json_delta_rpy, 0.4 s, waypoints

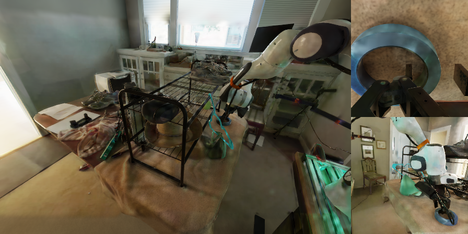R 544 -377 25, 25 -3 -97, 12 99 0, 55. Camera 403 548 591, 43 -74 -52, -85 -52 2

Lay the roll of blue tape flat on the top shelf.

{"arm": {"position": {"x": 0.2, "y": 0.4, "z": -0.5}, "rotation": {"roll": 0.3, "pitch": -0.3, "yaw": 0.5}, "grip": 0.12}}
